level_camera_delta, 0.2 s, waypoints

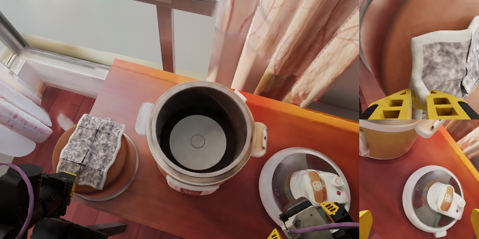R 234 533 -11, -2 78 62, 81 -35 46, 92. L -278 674 81, 16 85 50, 25 -53 81, 9. Camera 833, 0 94 35, 100 0 0

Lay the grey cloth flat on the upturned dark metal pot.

R501500503500500499501 L497500494499500502491
